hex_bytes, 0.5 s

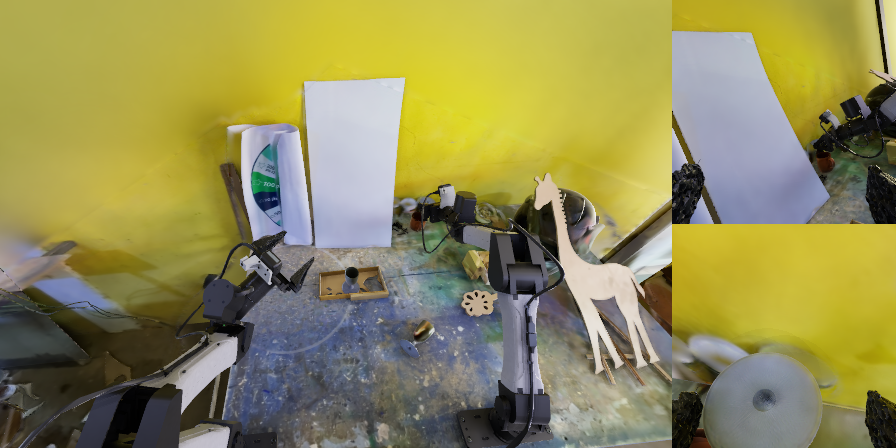R 352 717 770, -25 35 90, 96 0 26, 93. L -101 500 392, 68 -24 69, 73 26 -63, 93. Camera 810, -1 73 68, 100 2 0

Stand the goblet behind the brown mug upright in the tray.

7F68028027DF806801299800800800800800800000
